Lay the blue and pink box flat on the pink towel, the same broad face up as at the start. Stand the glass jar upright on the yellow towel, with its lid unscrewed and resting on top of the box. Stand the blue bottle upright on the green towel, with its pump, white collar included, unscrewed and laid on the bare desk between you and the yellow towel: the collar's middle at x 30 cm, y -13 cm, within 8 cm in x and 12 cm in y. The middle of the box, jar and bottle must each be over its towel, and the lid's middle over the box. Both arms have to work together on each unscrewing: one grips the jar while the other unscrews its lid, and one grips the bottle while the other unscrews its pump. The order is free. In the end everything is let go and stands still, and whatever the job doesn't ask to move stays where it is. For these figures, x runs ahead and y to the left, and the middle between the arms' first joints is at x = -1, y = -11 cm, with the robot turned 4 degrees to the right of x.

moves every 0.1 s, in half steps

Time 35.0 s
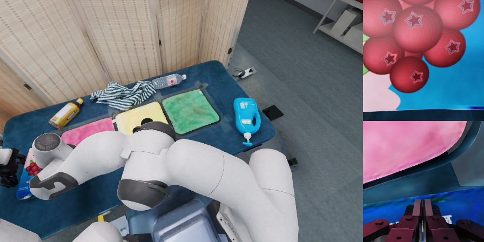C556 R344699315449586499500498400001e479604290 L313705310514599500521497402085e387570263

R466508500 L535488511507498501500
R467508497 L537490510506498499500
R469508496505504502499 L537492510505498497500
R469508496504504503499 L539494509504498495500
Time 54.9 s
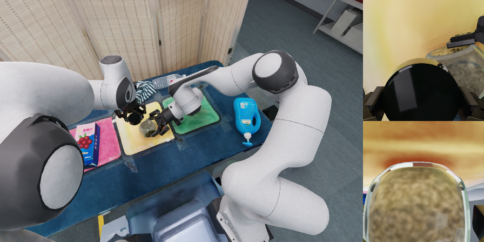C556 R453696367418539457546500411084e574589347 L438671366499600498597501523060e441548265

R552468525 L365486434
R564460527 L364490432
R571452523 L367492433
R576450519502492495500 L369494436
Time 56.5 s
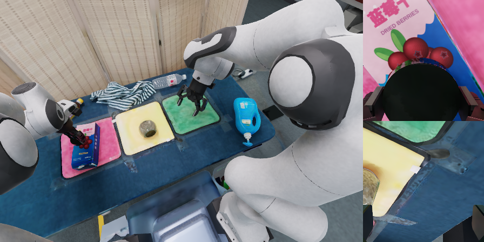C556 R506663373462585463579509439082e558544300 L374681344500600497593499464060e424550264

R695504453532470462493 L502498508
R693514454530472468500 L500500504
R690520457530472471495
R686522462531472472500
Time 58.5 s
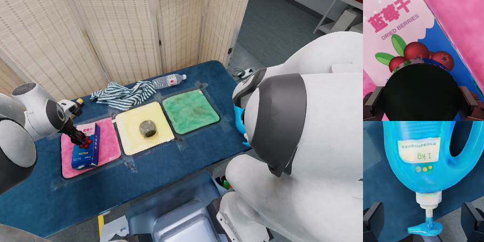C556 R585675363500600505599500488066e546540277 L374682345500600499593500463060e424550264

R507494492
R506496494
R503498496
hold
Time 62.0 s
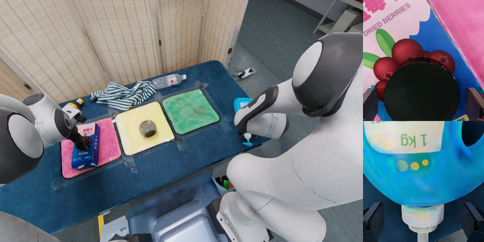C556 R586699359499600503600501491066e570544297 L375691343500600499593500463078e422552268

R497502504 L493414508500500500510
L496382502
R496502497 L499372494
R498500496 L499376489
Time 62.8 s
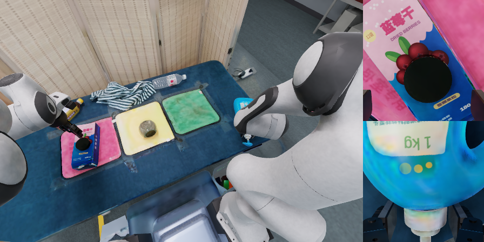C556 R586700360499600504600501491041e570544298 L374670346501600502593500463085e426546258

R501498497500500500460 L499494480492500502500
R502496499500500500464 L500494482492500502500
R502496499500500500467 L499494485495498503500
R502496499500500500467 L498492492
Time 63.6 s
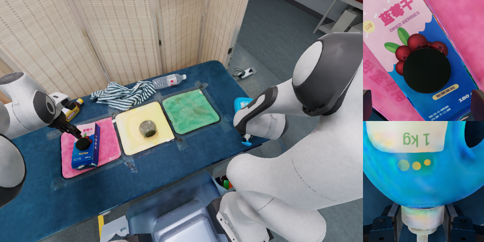C556 R585699360499600505599501490033e570544297 L374669344499600499593500463085e426546257

R504498498
R504498498
hold
hold
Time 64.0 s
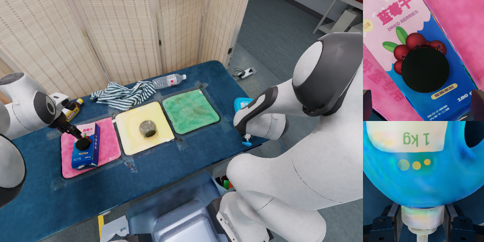C556 R586699359499600505600501491033e570544297 L374670344499600499593500463085e427546257

hold
hold
hold
R501476506487500500490
R501452511476500502490
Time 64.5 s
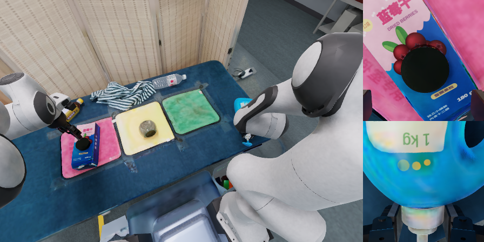C556 R586698359499600501600501491033e569544296 L374670344499600499593500463085e427546257

R503414523456500503490
R502386533444502505490
R494370548438506506490
R486370562434514508490
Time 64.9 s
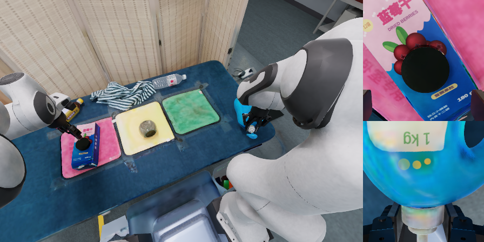C556 R586685360497597478600501492033e563542292 L374670344499600499593500463085e427546257

R472386579436526512490
R466404593439536512490
R462432604444548514490
R461454609448556517490
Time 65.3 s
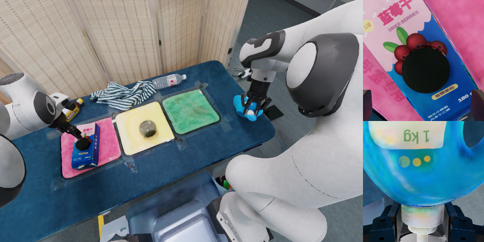C556 R578662370485585449597502475033e570546302 L374670344499600499593500463085e427546257

R463470613451564519490
R469478612454566520490
R481482612457568521490
R490482612457568521490
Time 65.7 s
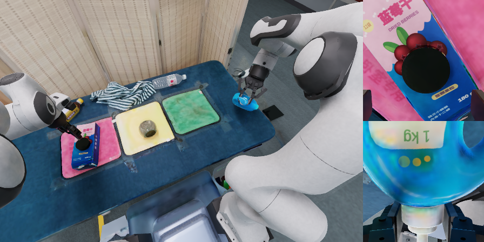C556 R571655383458571443584506446033e582555315 L374670344499600499593500463085e427546257

R498484610459568522490
R504488609462568522490
R512492603465568523490 L525488509505510493500
R520494596466568525490 L548476518510518488500
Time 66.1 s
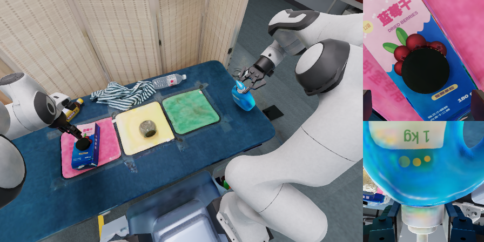C556 R570649398431556453560508421033e591565322 L375669344500600500592500461085e427545256

R533496587467568527490 L588456528519532476500
R542498579469566528490 L619440536524542469500
R553498569471566531490 L637430536529550464500
R555500566474566532490 L645424534529554464500
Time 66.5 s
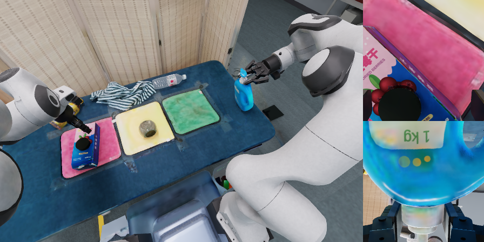C556 R574644408411539475530508405033e598570322 L391662351514598511583494444085e430544252

R564498556477566533490 L647424533530554463500
R569496549478566535490 L647428533530554463500
R550492530480566535490 L649438536530550463500
R531490515485564535490 L651448537530548463500
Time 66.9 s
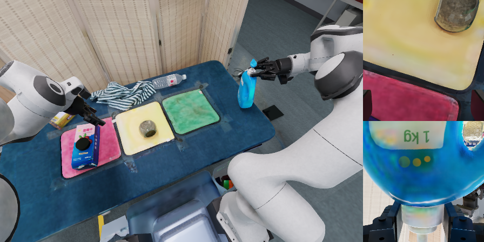C556 R584638416402519504497507400033e603570317 L412652357534592519565492424085e434542247

R472502494486556525490 L654466543532540462500
R420512477488548516490 L657480543532534462500
R375518465488542507490 L653502545531524465500
R352522456489538501490 L651518544530516466500
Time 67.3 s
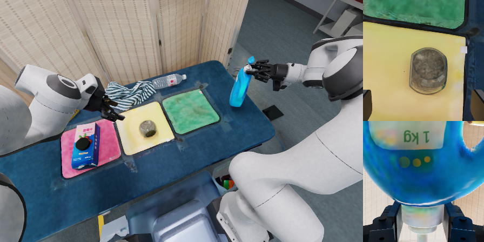C556 R575635417404506528473505404033e598561310 L435649363553581526551494414085e436542247

R351524450488538499490 L635538546527508470500
R358524446490540498490 L620552547524500473500
R367524446490540498490 L609562546524494476500
R371524449490540498490 L602568547522490477500
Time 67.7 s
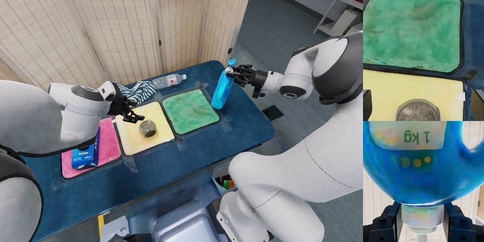C556 R555635413410502543457503410033e585550304 L452654367562570534550497414085e437543251

R372522451492538498490 L600570547520486478500
R373518452492538498490 L601570548518486479500
R374516454493538499490 L602570550518486479500
R374512454493536499490 L602570552518486479500
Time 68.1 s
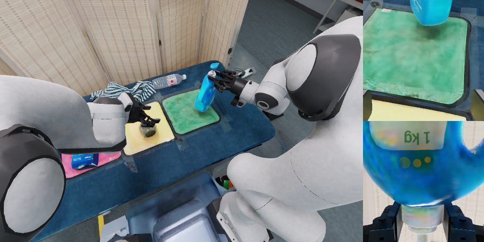C556 R532636408421500562438501421033e565543296 L469666371567559545557498418085e439547261

R379510456493534499490 L601570557521484480500
R383506458493532499490 L600568564521484480500
R414514466496524500490 L589562566519484481500
R444520476496516500490 L580554564518486483500
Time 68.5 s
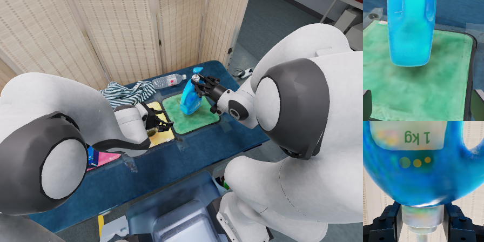C556 R514637402432500573427501432033e551541287 L483676374568549554564498423085e441552271

R477520487496510500490 L553534558514490488500
R498516501494506501490 L532514551512494489500
R503510505495504503490 L516498546510496493500
R501506506493502504490 L508490541510498493500
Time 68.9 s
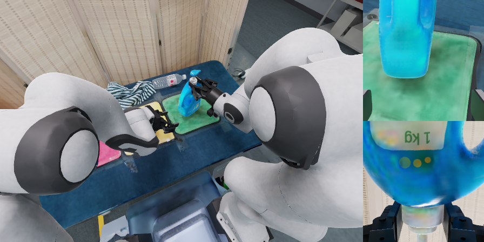C556 R512639401434500575425502434033e549541286 L487680376568547557565498424085e441555276

R499506507493500504490 L506488537511498494500
R498506505493500504490 L507490535510498493500
R497504506495500503490 L506494528508498494500
R496502505496500505490 L504500520504498495500
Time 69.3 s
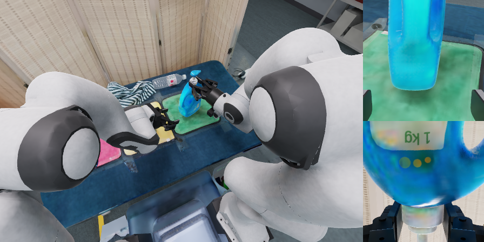C556 R513639401435501576424502435033e549541286 L488678379568543559566499425085e441556278

R497500506496500505490 L501502511
R497500506 L502502504
R498500505
R500500504 L503496496
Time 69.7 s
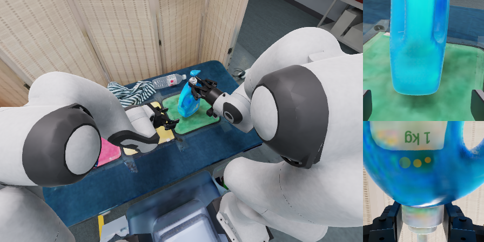C556 R512640401434501576424500434033e549541286 L488679381568542559566499425085e441557279

L503496496
L501496497
L498496496
L498496496
L498496496
L498496496
L498496496
L498496496
L498498496
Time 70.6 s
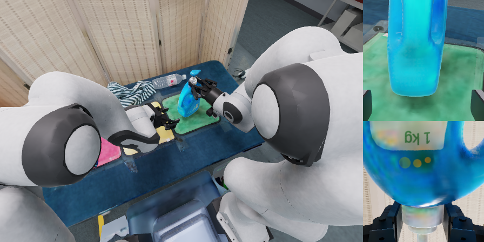C556 R512640402435501576424499435033e550541287 L489679381568542559566499425085e441557279

L498498496
L498500496
L498500496
L498500496
L498502496
R499500498495498496490 L498502496
R499500498491498491490
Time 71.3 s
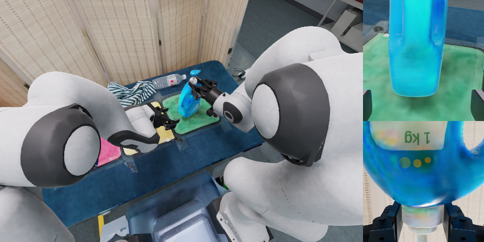C556 R513640402435502576424499435033e549541286 L488679380568542559566499425085e441557279

R499504498491498491490
R495506496494498494490
R493512495495496496490 L514510513
R493518495 L528522526
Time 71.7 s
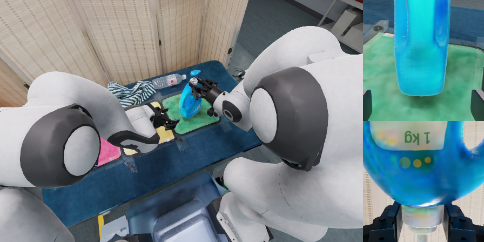C556 R513641402435506576424500435033e549541286 L488679380568542560566499425085e441557279

R493522495 L545534542
R494524497 L560548557
R494524497 L566554564
R495522498 L564558565
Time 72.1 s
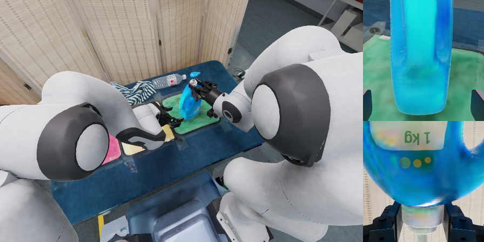C556 R513643402435507576424498435033e550541287 L495681384568542559566498425085e443560283

R496518500 L560558566
R496516502 L555556566
R496512502 L552554563
R499508503 L550550560
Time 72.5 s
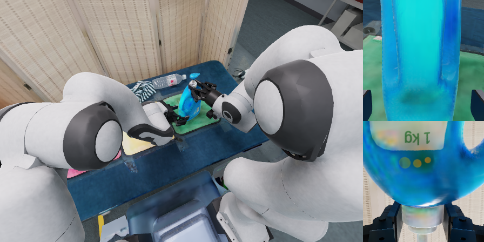C556 R512645401435508576424497435033e551541288 L502686391569542559566498425085e445566288

R499508503 L539542547
R499506503 L526532536
R499506503 L517524527
R501506502 L510520519
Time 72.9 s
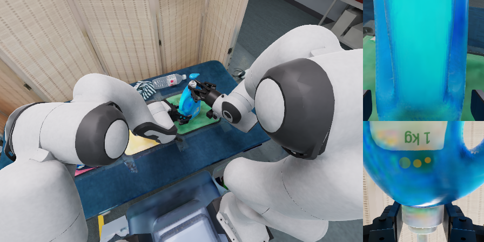C556 R512645402434508575425499434033e551541289 L505688394569543559566498425085e447569291

R503504501 L508516516
L509514513
L507514512501500502460
L506512511501500502460
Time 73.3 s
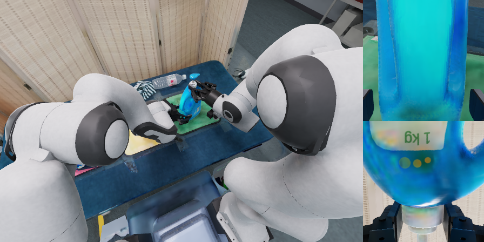C556 R512646402434508575425499434033e552541290 L505688394569543559566498425078e447570291

R499500498504496503490 L506512511501500502460
R499500498504492503490 L506512511501500502460
R501498497503482505490 L506512511501500502460
R500498496504476507490 L506512511501500502460
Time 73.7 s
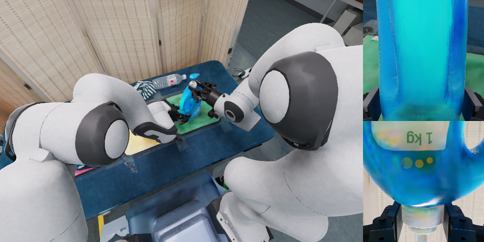C556 R512646402430507571428501430033e555542292 L505688394568543559566499425066e447570291

R503496496505468509490 L506512511501500502460
R504496498503462510490 L506512511
R503496501501458511490 L504510512
R501494502500456513490 L500508509
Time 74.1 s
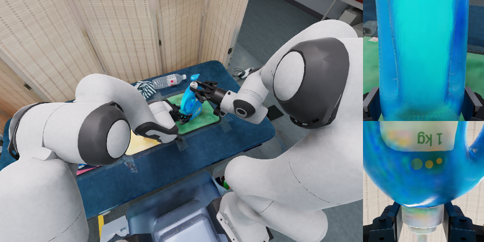C556 R513646401418505557443503418033e563544299 L506689394569543559565500424066e447570292

R497492504499454512490 L497506506
R495492503497454511490 L493506504
R495490503496454509490 L490506503
R495490503494454510490 L490504503
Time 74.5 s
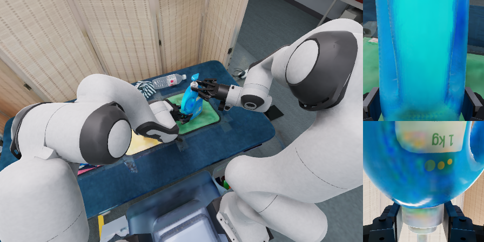C556 R514646401407504536464504407033e572548307 L506689395569543559565500424066e448571292

R495490503493454508490 L492504502
R495490503493454508490 L492504502
R496490505493452508490 L492504502
R496490505492452506490 L492504502
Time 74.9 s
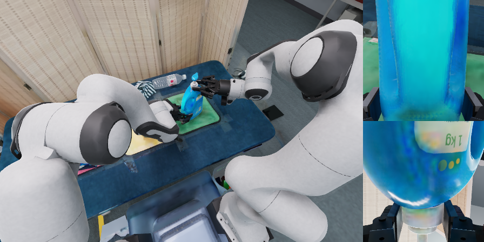C556 R513646401401503514486503401033e579553314 L506689395569543559565500424066e448571292

R496488505492452506490 L491504500
R496488505492452506490 L491504500
R496488505491452505490 L491504500
R496486505491450505490 L491504500
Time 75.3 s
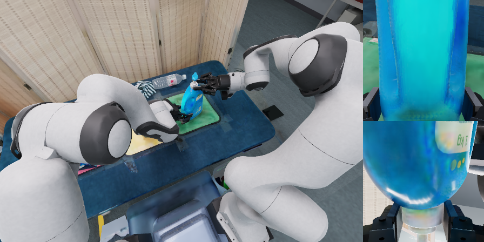C556 R513646401401503491510503401033e583560322 L506689395568543559565500424066e448571292

R497486506491450505490 L491504500
R497486506491450505490 L491504500
R497484506491450505490 L493504499
R497484506490450503490 L493504499
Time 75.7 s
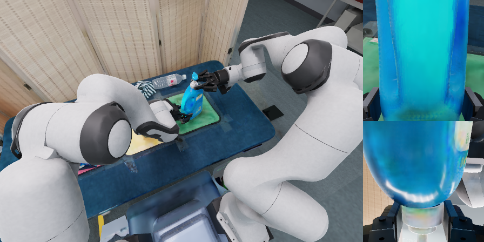C556 R513645401405503468532504405033e585569330 L506689395568543559566500424066e448571292

R497484506492450502490 L492504498
R497488506493450499490 L492504498
R497494506492448498490 L492504498
R495496507492448498490 L492504498
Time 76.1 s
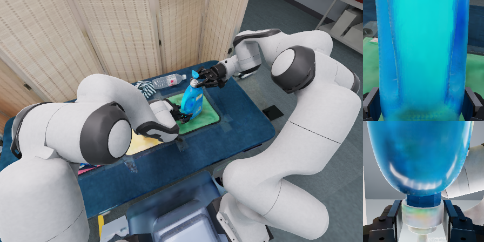C556 R514643401416502446554504416033e584579338 L506689395568543559566500425066e448571292

R495498507492448498490 L492504498
R492500511494450497490 L492504498
R490490510494464497490 L494504497
R487478509494476497490 L494504497
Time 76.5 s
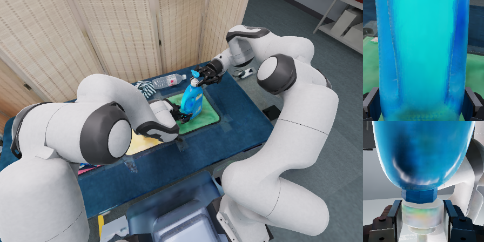C556 R514642401429501430570503429033e580589345 L506689395568543560566500425066e448571292

R487464505494486497490 L494504497
R487452500495492496490 L495504496
R486458499495494496490 L497504495
R484466495495496496490 L499504494
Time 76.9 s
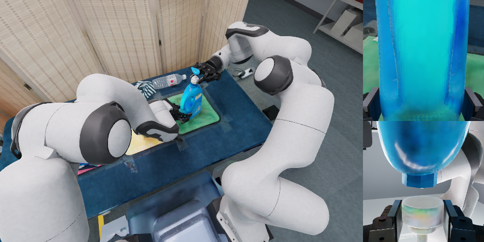C556 R514639402430501428572503431033e579591346 L506689396568543560566499425066e447571292

R485474492495496496490 L499504494
R485478492494496497490 L499504494
R485478492494496497490 L499504494
R485478492494496497490 L499504494
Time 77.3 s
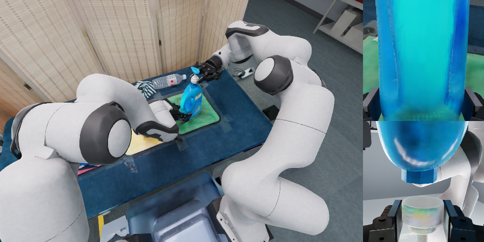C556 R514638402431501428572502431033e579590346 L506689396568543560566499425066e447571292

R486480494 L499504494
R488486495 L499504494
R492492498 L499504494
R495496498 L499504494
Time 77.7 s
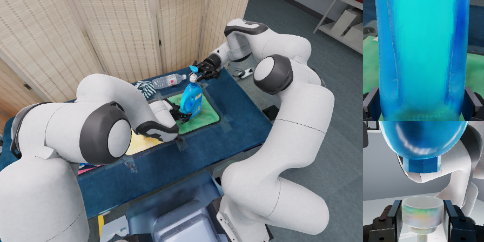C556 R512636401432501427573500432033e578590346 L506689396568543560567499425066e447571292

L499504494
L499504494
R502504499 L499504494
R502504499 L499504494
R502504499 L499504494
L499504494
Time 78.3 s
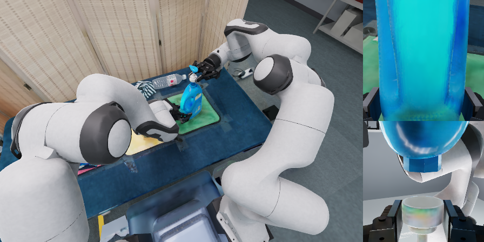C556 R512636401432501427573500432033e578590346 L505689396568543560567499425066e447571292

L499504494
L499504494
L499504494
L499504494
L499504494500502500519
L499504494500502500519
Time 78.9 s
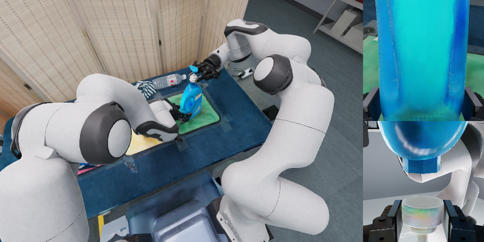C556 R512636401432500427573500432033e578590346 L505689396568543560567499425069e447571293

L499504494500502500519
L503502494500502500514
L511492494502504499505
L516484496
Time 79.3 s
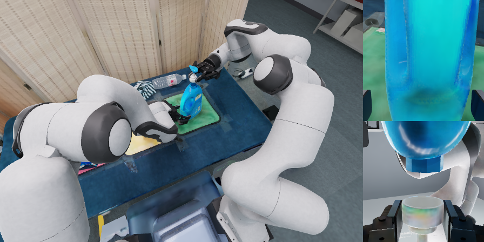C556 R512636401432500427573500432033e578590346 L503692395567544560567499426085e447572293

L516482496
L514482497
L510484497
L504488498
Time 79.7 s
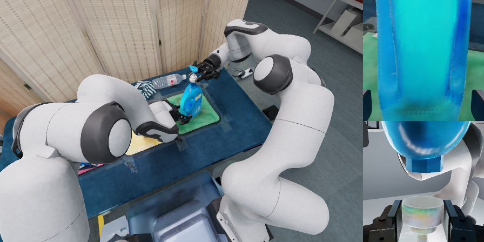C556 R512636401432500427573500432033e578590346 L505690395568543559566499425085e447572293

L501494497
L498498496
L498502496
L497502495
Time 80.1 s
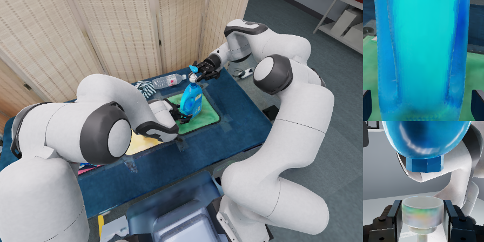C556 R512636401432500427573500432033e578589345 L506690395568543559566500425085e447571292

R506498486513498486490 L486494482
R512496471524494473490 L473484471
R513496457536492458490 L461472462
R509496445544490447490 L451464456
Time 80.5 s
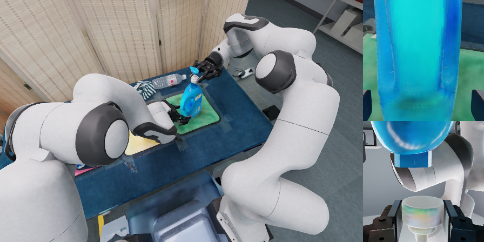C556 R514635399434514426575499434033e577582342 L503688393568543559565500424085e447569291

R500500436549490442490 L448456453
R494506429550490441490 L448454453498498501500
R483518421551490439490 L442448454494498506500
R474528414551490439490 L438442456489498508500
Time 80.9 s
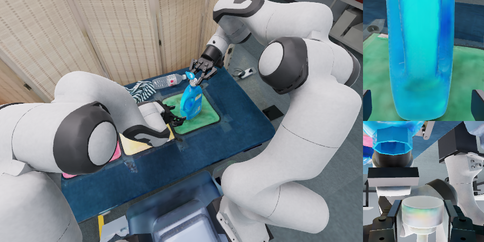C556 R511634391446547430577494437033e569563328 L496683387568545558565501424085e444562284

R459538406553490438490 L418422453480498518500
R447546401553490438490 L399406452474498528500
R437552395554490435490 L384390448470496532500
R434556393553492433490 L378382445470494534500
